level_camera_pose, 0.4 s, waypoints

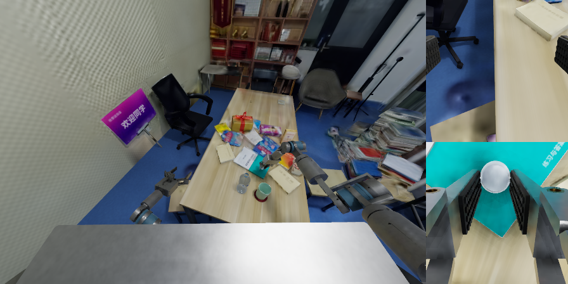R 379 876 567, -1 96 27, 100 1 0, 25. L -180 737 456, 31 46 83, 94 0 -35, 92. Base. Camera 947, 0 72 69, 100 0 0
R595719392499596527600501500025 L455684364531546583594500465092 B500500500

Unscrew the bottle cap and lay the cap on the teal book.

R595722393500596527600500500000 L455684364532546583593500464093
